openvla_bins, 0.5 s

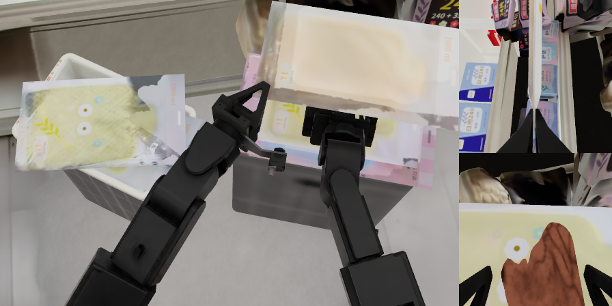R 216 -86 1126, 13 -55 83, 99 13 -6, 87. L 54 -103 918, 59 -76 27, 4 36 93, 1. Camera 1542, 0 -37 -93

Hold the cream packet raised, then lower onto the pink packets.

128 128 128 128 128 128 224 128 128 128 128 128 128 0
